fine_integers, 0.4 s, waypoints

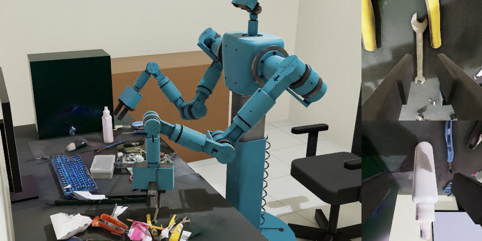R 538 -380 135, 63 5 -78, -8 100 0, 72. L 571 372 47, 1 0 -100, 91 -40 0, 28. Camera 939 1681 863, -32 -88 -34, -94 34 0
53819,-37973,13460,-965,24578,336,7200,57057,37169,4738,26320,17128,83,2755

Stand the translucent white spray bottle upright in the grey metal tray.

53997,-37873,13350,-94,24337,2,7200,57015,37416,4791,26376,17125,123,2806
